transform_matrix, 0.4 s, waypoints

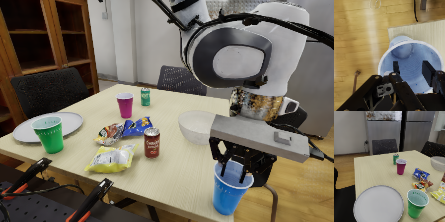R 324 -397 116, 0 0 -100, 13 99 0, 39. Camera -8 -325 420, 86 26 -43, 31 -95 4
matrix: -0.992 0.128 -0.004 0.324 0.128 0.992 0.000 -0.397 0.004 -0.001 -1.000 0.116; gripper: 0.039

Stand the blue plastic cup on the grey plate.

matrix: -0.992 0.126 -0.003 0.325 0.126 0.992 0.000 -0.398 0.003 -0.001 -1.000 0.103; gripper: 0.053
